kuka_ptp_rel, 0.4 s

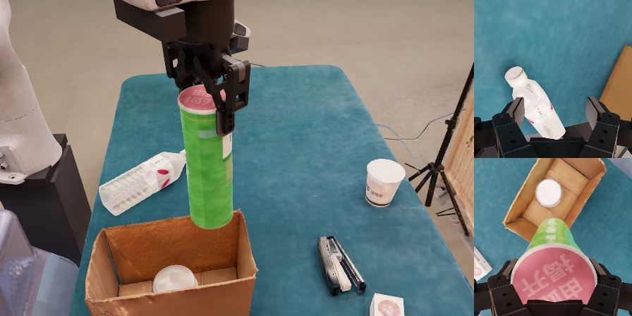R joints -7 -17 24 -127 6 111 110, 441 -96 354, 0 -3 -100, -64 76 -2, 63. L joints 16 3 -2 -141 -36 119 -25, 409 238 155, -16 -57 -81, 35 -80 49, 62. Camera 466 -561 660, 2 77 -63, 100 -4 -1

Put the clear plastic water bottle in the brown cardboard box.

R: PTP_REL {A1 -0.91, A2 -0.29, A3 -1.31, A4 -0.40, A5 -0.37, A6 -0.15, A7 -2.14}
R: GRIP(23.2)
L: PTP_REL {A1 -1.10, A2 4.06, A3 0.46, A4 4.16, A5 7.12, A6 -2.46, A7 -15.62}
L: GRIP(62.0)
